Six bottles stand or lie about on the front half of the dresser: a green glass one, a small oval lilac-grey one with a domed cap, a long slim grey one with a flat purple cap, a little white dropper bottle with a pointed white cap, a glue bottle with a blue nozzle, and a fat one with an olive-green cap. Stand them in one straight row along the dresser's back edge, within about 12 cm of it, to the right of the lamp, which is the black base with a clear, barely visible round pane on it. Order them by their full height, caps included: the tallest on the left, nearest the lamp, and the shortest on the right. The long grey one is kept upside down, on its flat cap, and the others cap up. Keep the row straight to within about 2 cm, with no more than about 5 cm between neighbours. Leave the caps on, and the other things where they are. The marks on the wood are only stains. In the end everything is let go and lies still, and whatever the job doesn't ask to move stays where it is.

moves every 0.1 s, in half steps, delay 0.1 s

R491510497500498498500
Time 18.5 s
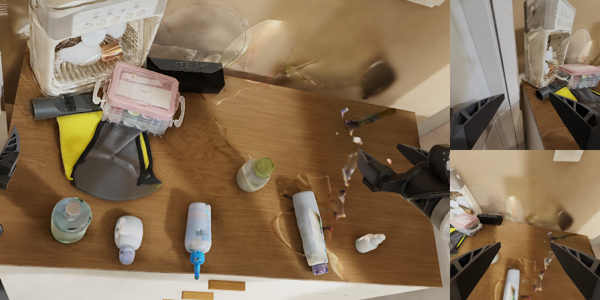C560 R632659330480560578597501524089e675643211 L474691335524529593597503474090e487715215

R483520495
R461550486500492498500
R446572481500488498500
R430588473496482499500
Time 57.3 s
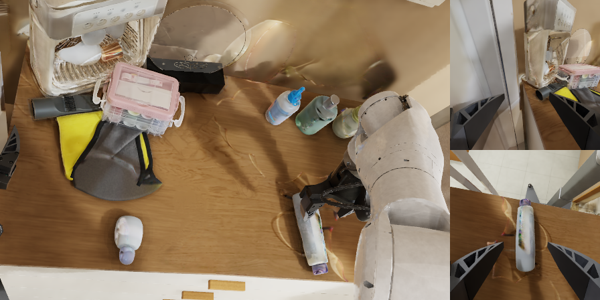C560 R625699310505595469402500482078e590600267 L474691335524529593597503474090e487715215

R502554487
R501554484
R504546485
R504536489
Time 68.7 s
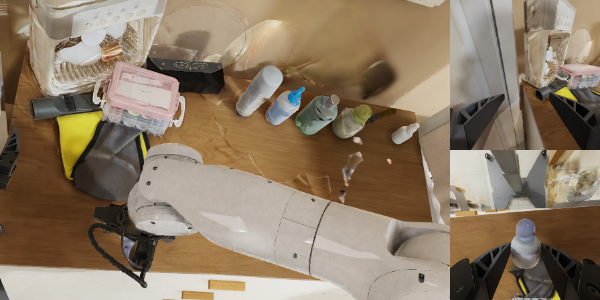C560 R535701297498600503401498511046e596593261 L474691335524529593597503474090e487715215

R574496507510546512490
R603498511508554513490
R609498510507554515490
R612498513505556515490
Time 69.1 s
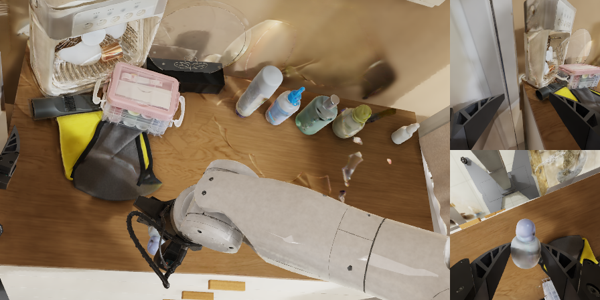C560 R552700300490599513412485545046e610589255 L474691335524529593597503474090e487715215

R612498511505556517490e614504466
R612498513505554519490e623516461
R608498514506552523490
R607498520509552527490
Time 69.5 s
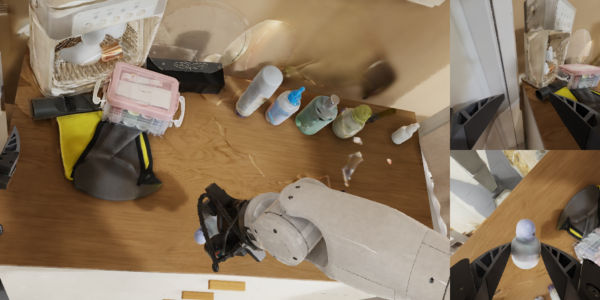C560 R575699304484596523439472574046e633590246 L474691335524529593597503474090e487715215

R605498522509552529490
R604498527510550533490
R600498529510546535490
R599498532511546539490e601586418
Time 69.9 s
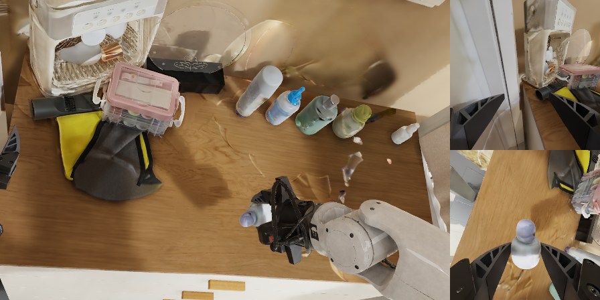C560 R597698310473589538477456587046e654600232 L474691335524529593597503474090e487715215

R595498534513544540490e589594416
R594498541513542542490
R595498543513540542490
R600498548512540545490
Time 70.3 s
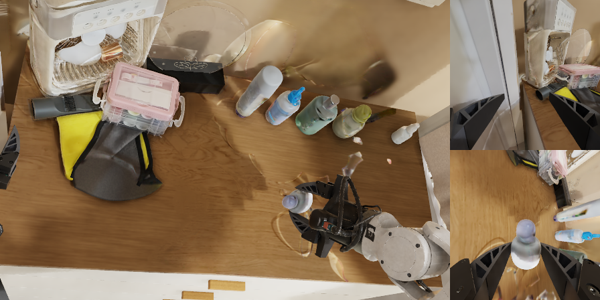C560 R616696318463574556517447583046e668615217 L474691335524529593597503474090e487715215

R602498547512538545490
R606500551512538545490
R605502553510536545490
R601504558508536545490
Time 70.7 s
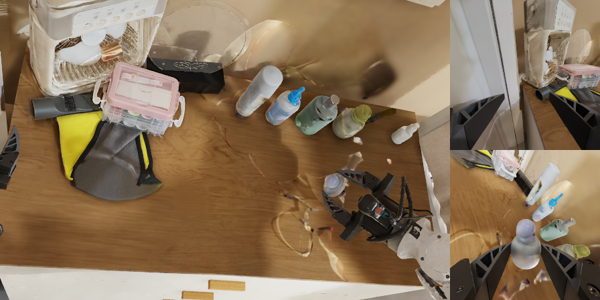C560 R636695329457555572555453569046e672625213 L474691335524529593597503474090e487715215

R600504560510534547490
R594506565510534547490e514574522
R593510569508534545490e512590524
R583512579509534543490
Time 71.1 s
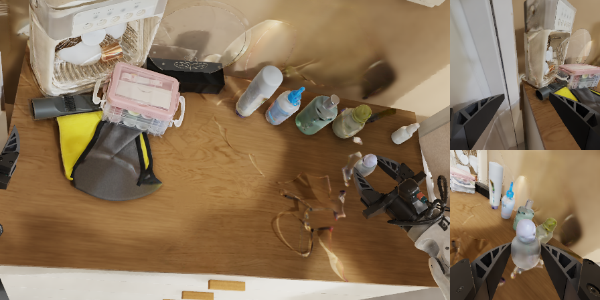C560 R655696342461536585583473549046e674641216 L474691335524529593597503474090e487715215

R578516586509538541490
R560516587508540533490
R552514588506542525490
R535512573505536515490e469590542
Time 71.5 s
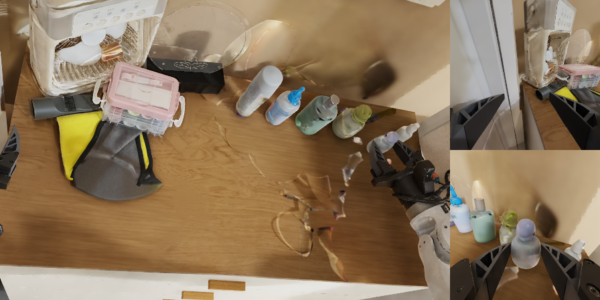C560 R670700360481525595597492522046e672663222 L474691335524529593597503474090e487715215

R526512556502530510490e472566537
R519508539499524508490
R513508528497522507490
R505516515499514504490
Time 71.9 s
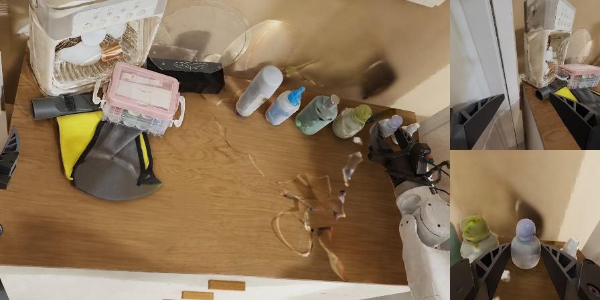C560 R675703369499526597600498502046e668674228 L474691335524529593597503474090e487715215

R497520507501506504490
R500522502
R500520502
R500512500
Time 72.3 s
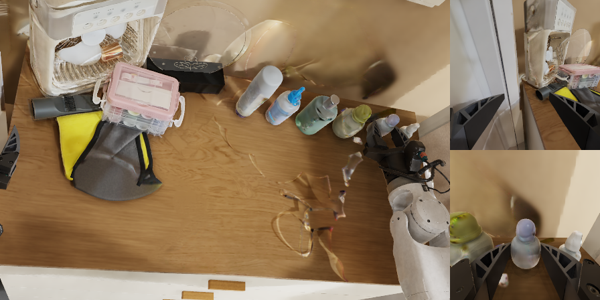C560 R674707370501526597600500499046e666677230 L474691335524529593597503474090e487715215

hold
hold
hold
R500498500500500500514
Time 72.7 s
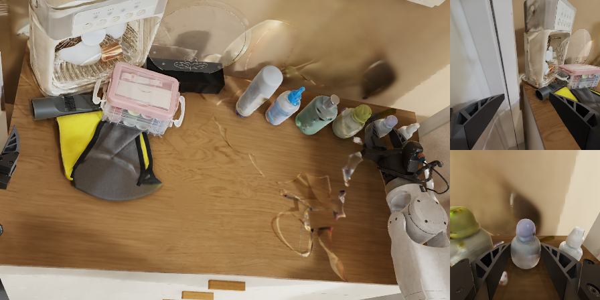C560 R674707370501526597600500499046e666677230 L474691335524529593597503474090e487715215

R500500500500500500513
R500500500500500500511
hold
hold
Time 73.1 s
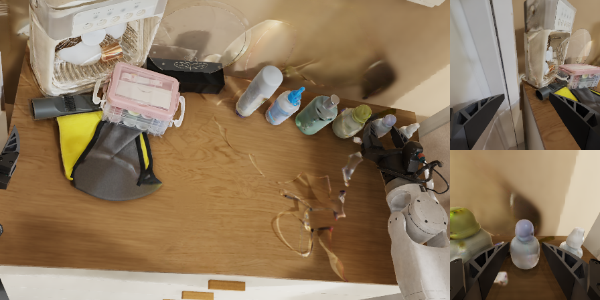C560 R674707370501525597600500499058e666677229 L474691335524529593597503474090e487715215

hold
hold
R500492486
R499482472
R501472461
